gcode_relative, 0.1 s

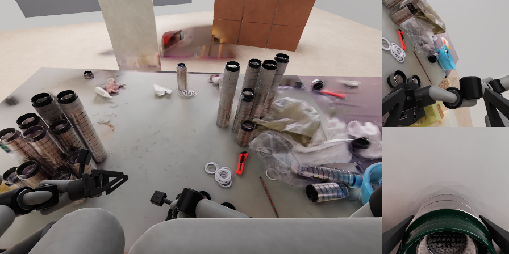R 309 117 33, 9 25 -96, 92 -39 -1, 68. L 346 267 264, 33 -94 -3, -41 -18 89, 88. Base. Camera 64 62 771, 69 0 -72, 0 -100 0

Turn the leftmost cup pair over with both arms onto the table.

T1 G91 G1 X-1.5 Y-1.0 Z-5.9 A-0.3 B0.2 C0.0 S53.2
T2 G91 G1 X0.7 Y0.2 Z1.1 A0.0 B-0.2 C0.0 S88.2
